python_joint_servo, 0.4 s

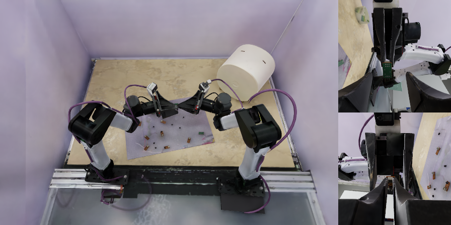R joints 21 109 40 72 -55 85, 313 -17 175, 25 97 4, 13 0 -99, 7. L joints -25 103 33 74 45 -85, 291 9 175, 33 -94 3, -13 -1 99, 53. Camera -139 -23 915, 48 7 -87, 8 -100 -3
right.servo_j([0.359, 1.895, 0.705, 1.261, -0.963, 1.491])
right.gripper.move(0.007)
left.servo_j([-0.433, 1.795, 0.573, 1.284, 0.792, -1.475])
left.gripper.move(0.053)

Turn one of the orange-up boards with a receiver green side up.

right.gripper.move(0.000)
left.servo_j([-0.410, 1.831, 0.607, 1.292, 0.860, -1.482])
left.gripper.move(0.054)
